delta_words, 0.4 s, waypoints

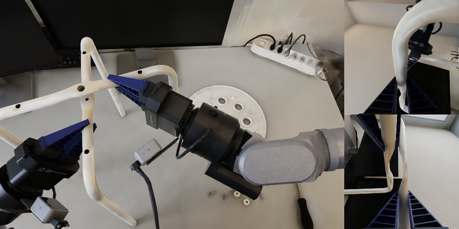R -107 374 259, -91 -10 40, 5 -99 -14, 18. L -148 402 181, 80 -35 49, 36 93 7, 18. Camera 838, 0 89 46, 100 0 0

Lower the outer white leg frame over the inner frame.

R left 1 down 13 tipaway 1 close 18 L right 0 tipaway 0 close 18
